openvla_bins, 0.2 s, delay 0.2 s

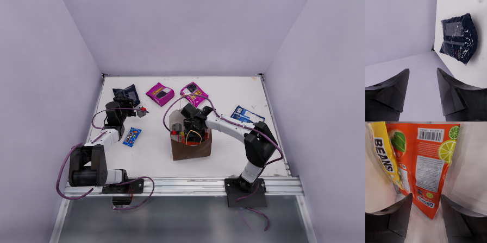R 78 80 961, -19 42 88, -6 -91 42, 54. L -324 -116 970, 9 -65 75, -4 75 66, 55. Camera 969, 1 -49 -87

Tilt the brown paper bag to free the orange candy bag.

128 129 128 128 128 127 152 128 128 128 128 128 128 159
